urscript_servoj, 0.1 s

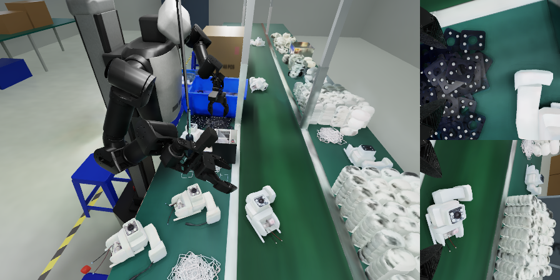R joints 20 -8 -27 -154 19 70 60, 373 -337 246, 78 21 -59, 28 -96 2, 92. L joints -74 85 -112 -143 -9 50 -55, 249 314 99, 0 0 -100, -98 21 0, 75. Camera 347 -840 819, -10 78 -62, 99 13 0
servoj([0.3419, -0.1419, -0.4792, -2.6874, 0.3292, 1.2283, 1.0522]) # right
rq_move(0) # right
servoj([-1.2997, 1.4887, -1.9531, -2.5024, -0.1643, 0.8799, -0.9661]) # left
rq_move(48) # left

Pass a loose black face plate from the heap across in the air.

servoj([-1.2932, 1.4486, -1.9633, -2.4888, -0.1893, 0.9051, -0.9877]) # left
rq_move(108) # left
